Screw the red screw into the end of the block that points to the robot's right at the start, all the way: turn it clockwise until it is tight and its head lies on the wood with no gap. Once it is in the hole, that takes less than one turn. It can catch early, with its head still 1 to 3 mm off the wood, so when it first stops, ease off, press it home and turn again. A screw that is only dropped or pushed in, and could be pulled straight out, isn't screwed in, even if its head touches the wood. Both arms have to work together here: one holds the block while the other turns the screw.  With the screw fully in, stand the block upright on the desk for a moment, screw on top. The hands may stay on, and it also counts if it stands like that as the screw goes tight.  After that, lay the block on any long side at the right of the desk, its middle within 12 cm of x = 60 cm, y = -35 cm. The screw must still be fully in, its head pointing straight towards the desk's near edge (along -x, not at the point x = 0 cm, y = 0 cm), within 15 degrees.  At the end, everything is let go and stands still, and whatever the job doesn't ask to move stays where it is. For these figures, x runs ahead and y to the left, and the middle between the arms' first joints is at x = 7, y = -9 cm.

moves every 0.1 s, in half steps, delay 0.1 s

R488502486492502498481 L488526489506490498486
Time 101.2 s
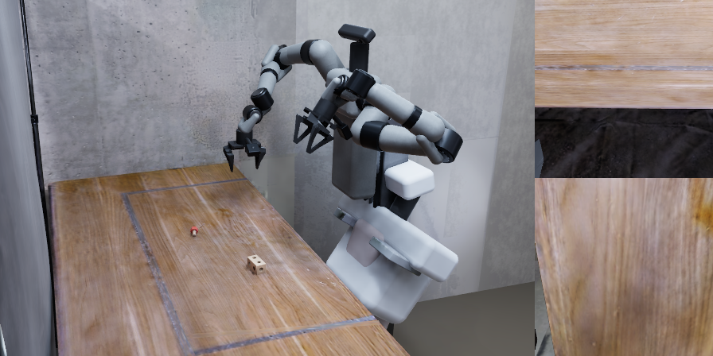C521 R485675741498600501406499465089e518588811 L529624642448584483535502406089e623619633

R480502470483504497481 L475552481511478495486
R477504472483504499490 L479550483511482495493
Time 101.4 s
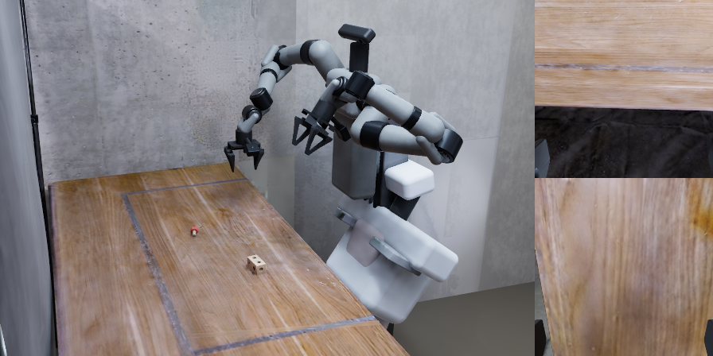C521 R483675739499600496406498467069e517589811 L526628639450585481542505410074e624620633

R484508472484502498500 L479548487511482495500
R482510469482502495500e492504491 L473556482516476494500
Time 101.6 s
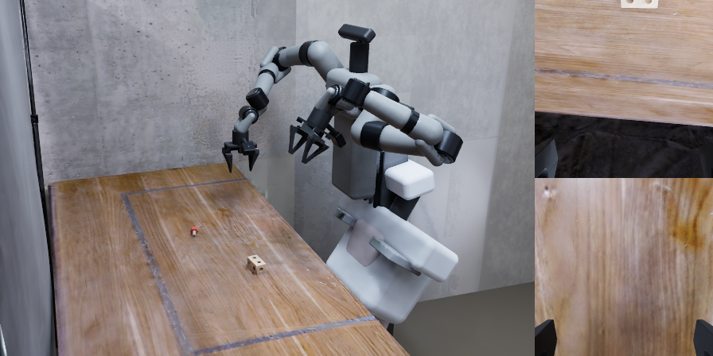C521 R482676737500600491405497468069e517590811 L524632637452586481549507413074e623620633

R477508472484504498500e492498491 L477556487513482494500
R476504468483504499500 L476554485513480494500e487510492
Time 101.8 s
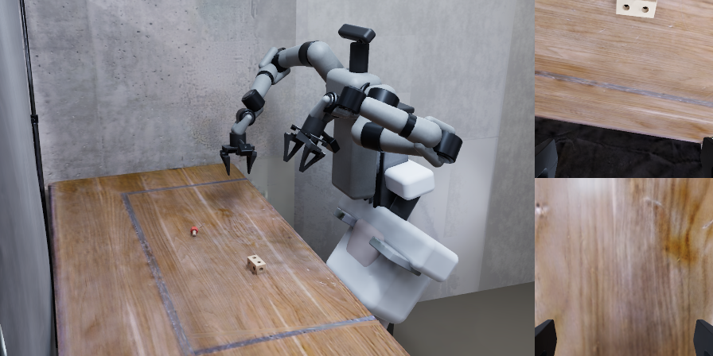C521 R479677735500599486405496470069e516591810 L522638635456588481555510417074e623620632

R480506458479502497500 L472560483516474494500e485510488
R478506467483502499500 L478536481509480499500
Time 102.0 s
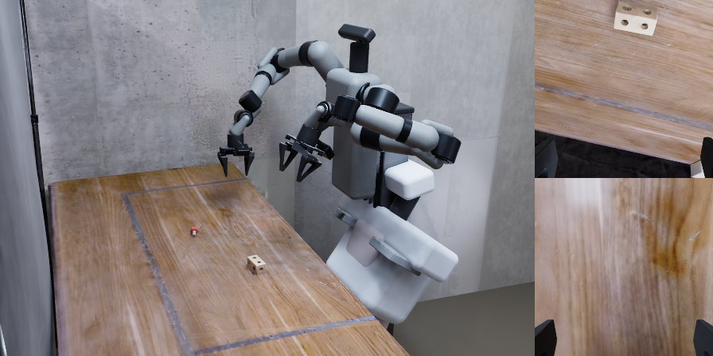C521 R477678731501598479404495471069e515592810 L520646634461591483563513424074e622621631

R481510467483502497500 L477534479511478498500
R478510459478504496500 L471554478516472494500
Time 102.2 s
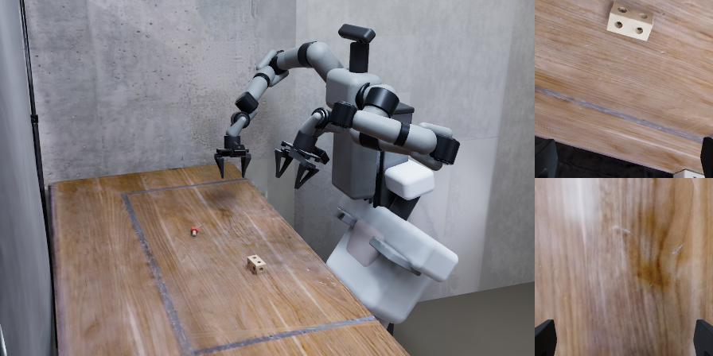C521 R475679729502597474404495472069e515594810 L517648631462591483569515429074e621621630

R479506468483504497500 L479544487511480495500
R483512468482502495500 L481544489511480495500
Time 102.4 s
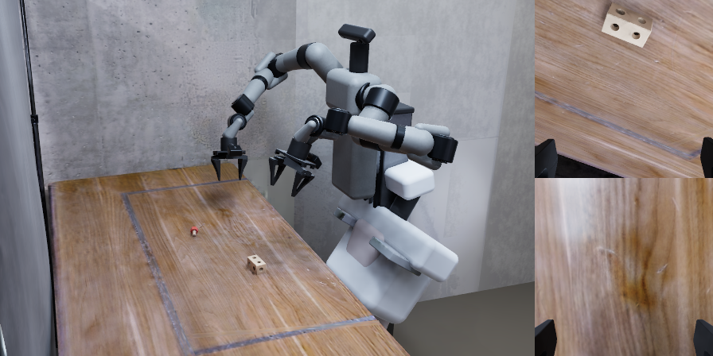C521 R473680726502595469404494474069e514596809 L515653630466593484575517436074e619620629

R476512456478502496500 L473554482516472494500
R470514455475506495500 L474566479519468492500
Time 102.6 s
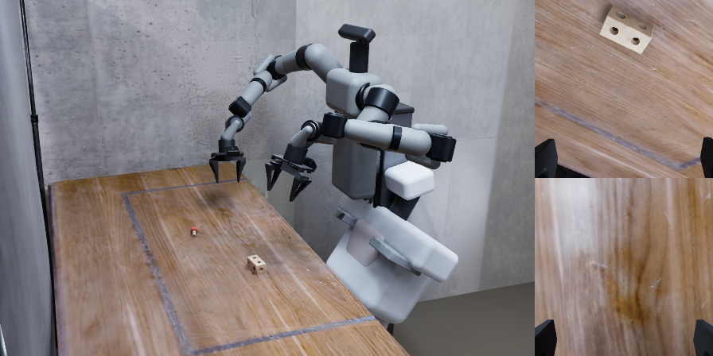C521 R470681723503592462403493475069e513599808 L513658627469594486582519445074e617619628

R475514452474506493500 L475560481519468492500
R473514453472504494500 L475556481519468492500
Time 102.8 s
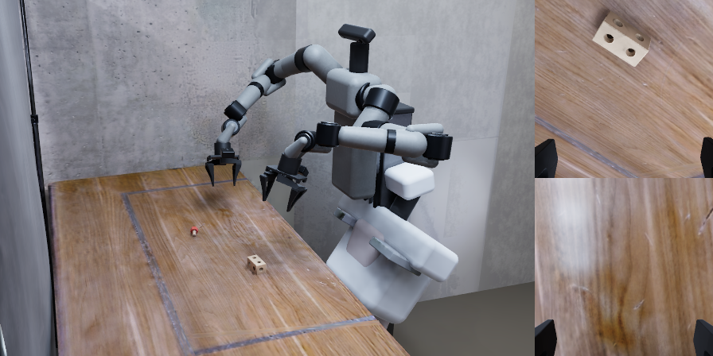C521 R467683719504589454403493478069e512603807 L510664625473595488588520457074e614617626

R472514451472504494500 L476554485519468492500
R471514452474504493500 L479552490519468492500
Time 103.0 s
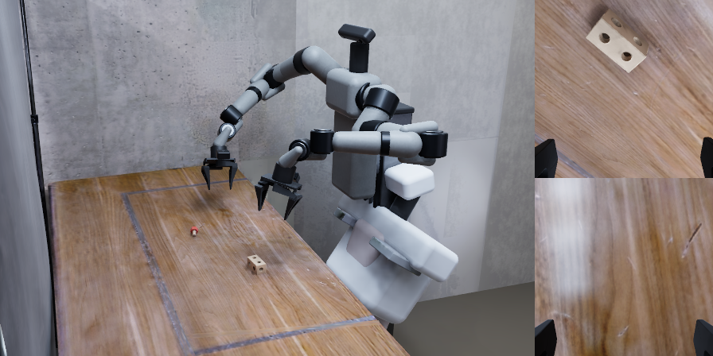C521 R464684714505584446402493479069e511608806 L508669623477597491593520469074e610615624

R472514451474504493500 L481550489519466492500
R475514452474504493500 L483548489519466492500
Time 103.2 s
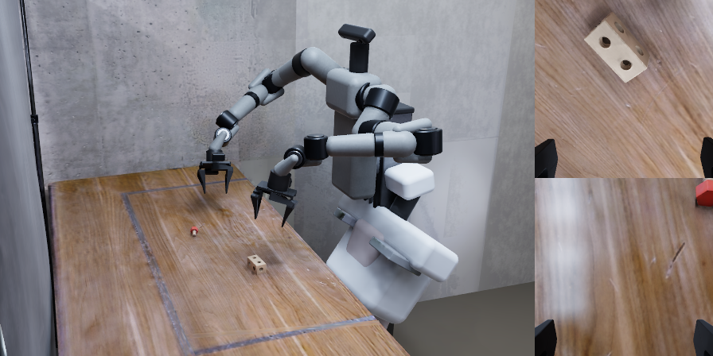C521 R460686710505579439402493482069e510612804 L506674621480598495597519483074e606612622

R477514451474504491500 L484546491519468492500e444440477
R477514451474504491500 L486542493519468492500e438428479
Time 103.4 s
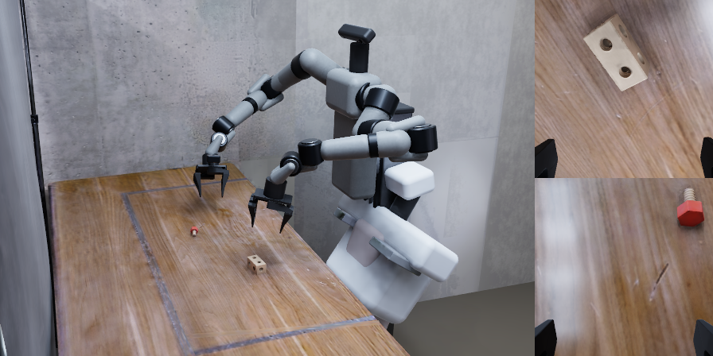C521 R457688706506574433401493484069e509617802 L506681620485599501599515496074e602608621

R478512449473502492500 L473516489517466496500e433430487
R478514449472500490500 L462500482512468499500
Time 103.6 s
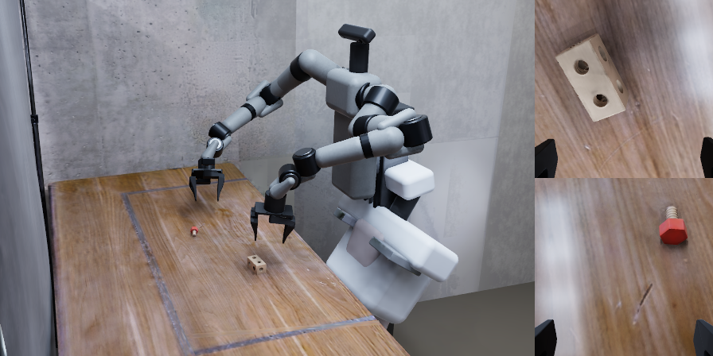C521 R454689702506568427401494486069e509623798 L504684620486599507599513509074e596603619

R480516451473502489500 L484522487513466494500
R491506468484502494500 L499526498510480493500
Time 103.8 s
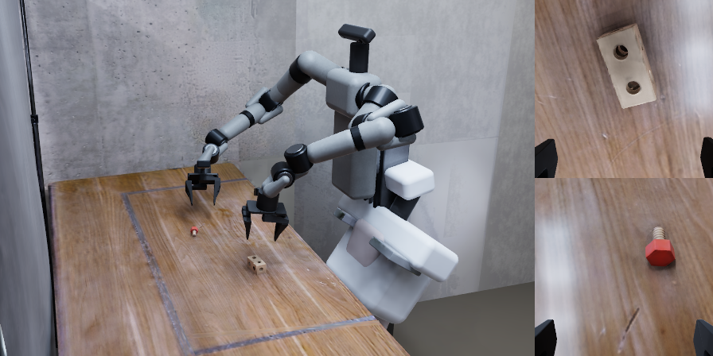C521 R451691698507561421401496487069e509627795 L501685618487599510597511522074e591599619

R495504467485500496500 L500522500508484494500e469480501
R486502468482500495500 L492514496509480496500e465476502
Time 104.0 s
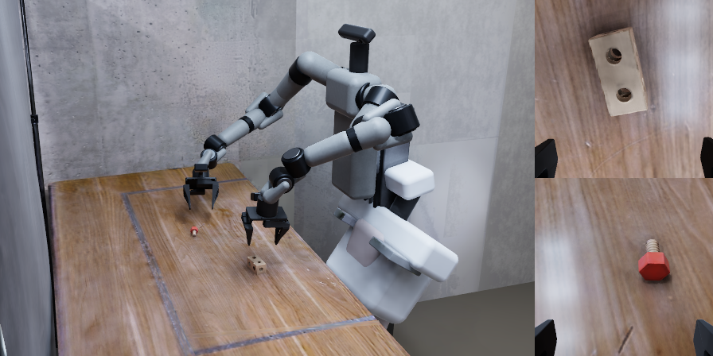C521 R451692696508558419401497488069e509631792 L502687619488598513596508528074e588598619

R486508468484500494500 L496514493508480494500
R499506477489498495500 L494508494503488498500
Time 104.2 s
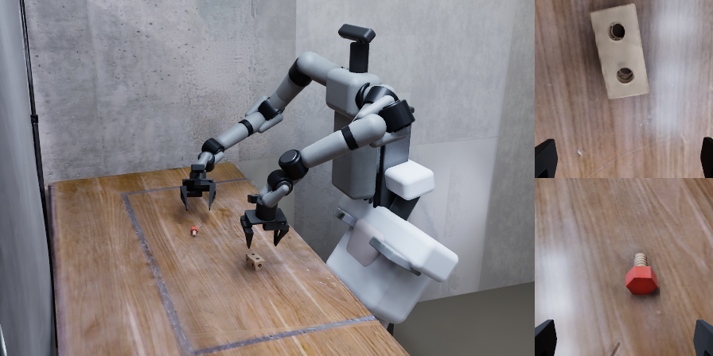C521 R449693693509553416401498489069e509633789 L501688618489598515594505535074e586596619

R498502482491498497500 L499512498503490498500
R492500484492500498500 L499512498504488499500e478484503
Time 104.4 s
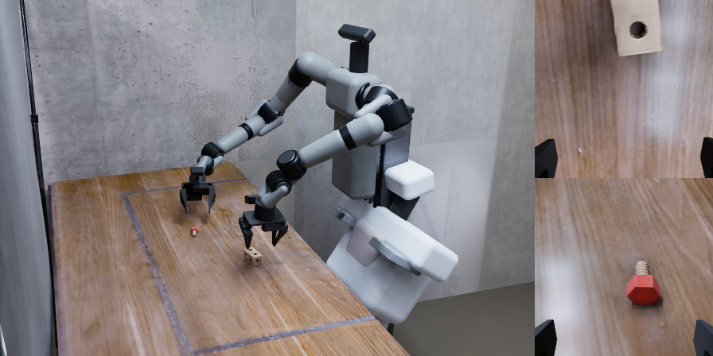C521 R449694691510550414401499488069e509635787 L501689618490598517593504537074e584596619

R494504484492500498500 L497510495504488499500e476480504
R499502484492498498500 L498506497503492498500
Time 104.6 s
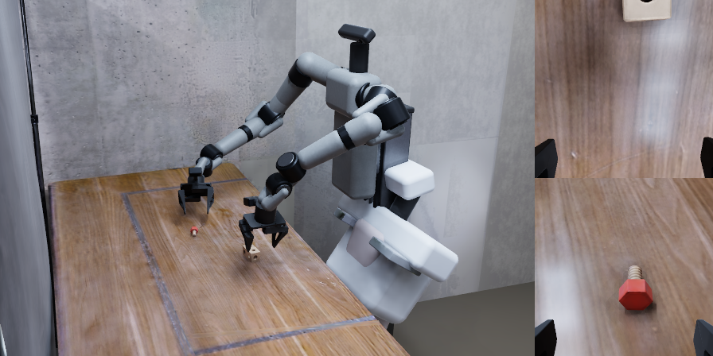C521 R448694690509548413401499489069e509636786 L502691618490598519591501542074e583595620

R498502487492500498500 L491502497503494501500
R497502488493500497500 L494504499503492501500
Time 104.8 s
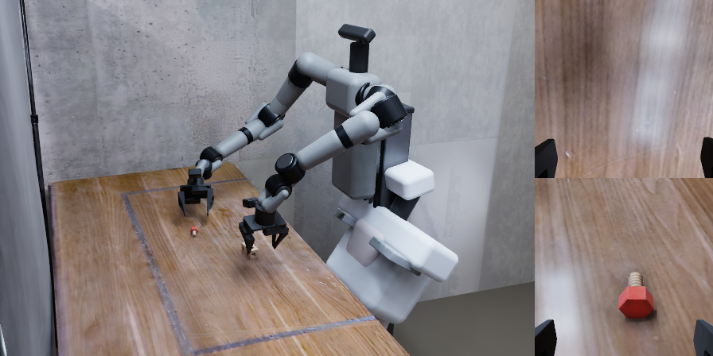C521 R448695689510546412401499489069e509637784 L501690618489598519590501544074e582594620

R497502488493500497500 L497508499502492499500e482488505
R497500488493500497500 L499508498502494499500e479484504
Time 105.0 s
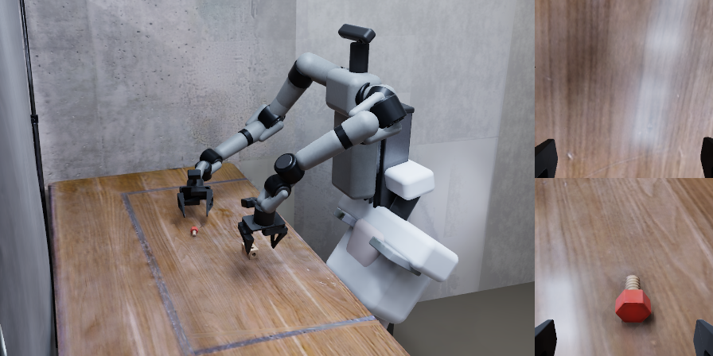C521 R448696688510545411401500489069e509638783 L501691618489597520589500546074e580593620

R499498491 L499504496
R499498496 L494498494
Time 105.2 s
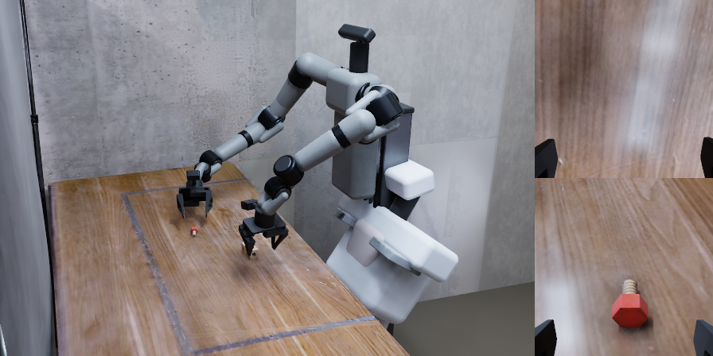C521 R447696687510544411401501490069e509639782 L501692618490597521588499547074e579593620

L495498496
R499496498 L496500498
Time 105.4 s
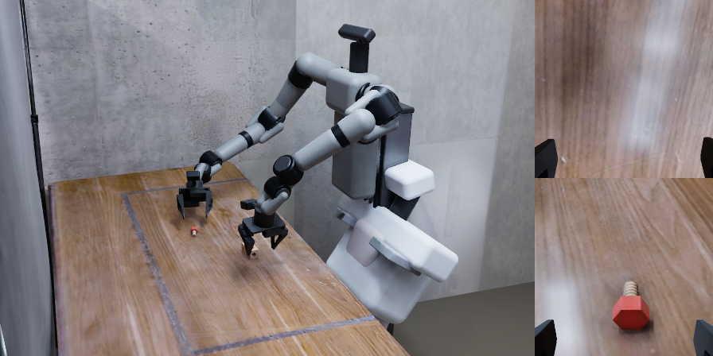C521 R447696687510544411401501490069e509639782 L501692618490597521588499547074e579592620

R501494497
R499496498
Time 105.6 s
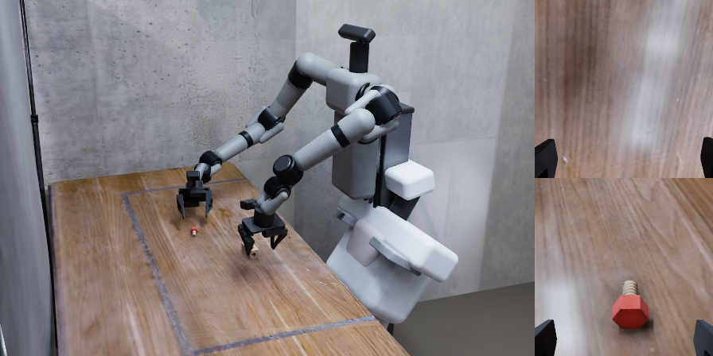C521 R447696688510544411401501490069e509639782 L501692618489597520588500547074e579592620

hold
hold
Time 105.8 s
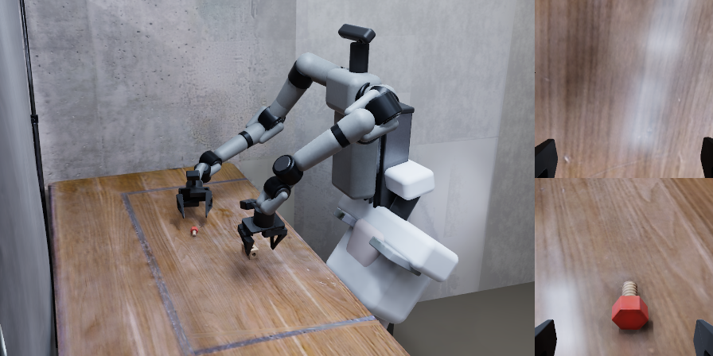C521 R447695687510543410401501489069e509639782 L501692618489597520588500547074e579592620

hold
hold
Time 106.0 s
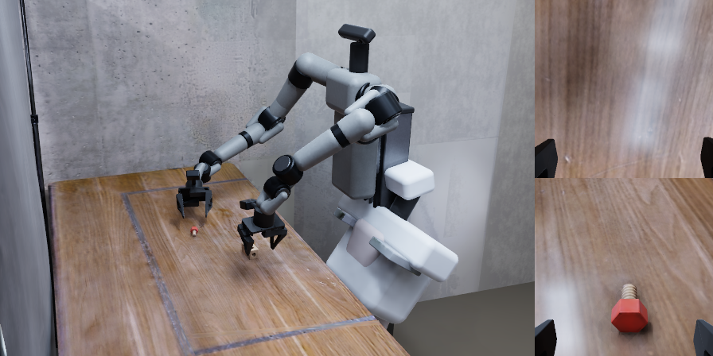C521 R447695687510543410401501489069e509639782 L501692618489597520588500547074e579592620

hold
L495490525
L487480549
L481476565500506500500
